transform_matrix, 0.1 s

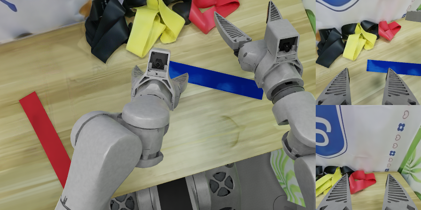R 515 -240 147, 90 -2 -44, -1 -100 3, 119. L 429 -26 60, 47 -18 -86, -35 -94 1, 119. Base. Camera 242 20 763, 15 -3 -99, -20 -98 0
right matrix: 0.440 -0.009 0.898 0.515 0.026 -0.999 -0.023 -0.240 0.897 0.033 -0.440 0.147; gripper: 0.119
left matrix: 0.809 -0.352 0.471 0.429 -0.301 -0.936 -0.182 -0.026 0.505 0.005 -0.863 0.060; gripper: 0.119
base: 0.000 0.000 0.000

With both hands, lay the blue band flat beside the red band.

right matrix: 0.455 0.007 0.891 0.511 0.035 -0.999 -0.011 -0.240 0.890 0.036 -0.455 0.143; gripper: 0.079
left matrix: 0.809 -0.351 0.472 0.429 -0.300 -0.936 -0.182 -0.026 0.506 0.005 -0.862 0.060; gripper: 0.079
